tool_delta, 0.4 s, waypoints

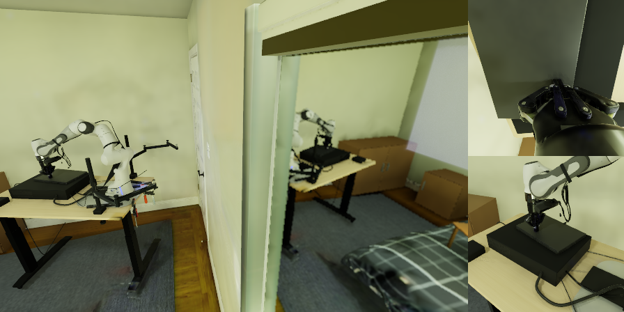R -1629 886 1754, 3 100 0, -17 1 -99, 3. Camera 999, 0 37 93, 100 0 0

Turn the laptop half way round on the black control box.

R536518478502498512558
